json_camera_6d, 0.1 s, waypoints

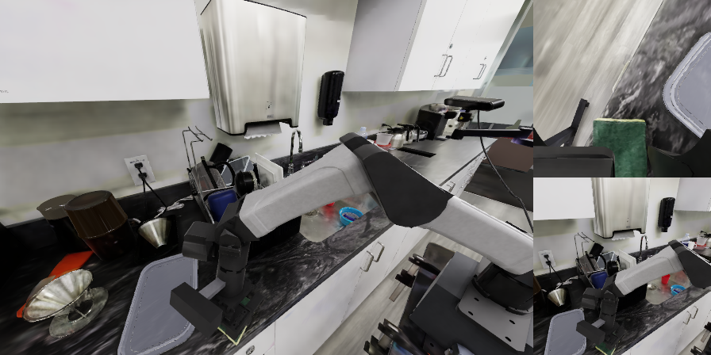R -73 311 391, -17 98 11, -87 -20 45, 74. Camera 620, -1 -88 -47
{"arm": {"position": [-0.073, 0.311, 0.391], "rotation": [-0.465, 0.017, -0.885, -0.869, -0.202, 0.453], "gripper": 0.074}}

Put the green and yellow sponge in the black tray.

{"arm": {"position": [-0.075, 0.312, 0.394], "rotation": [-0.464, 0.011, -0.886, -0.869, -0.200, 0.453], "gripper": 0.074}}
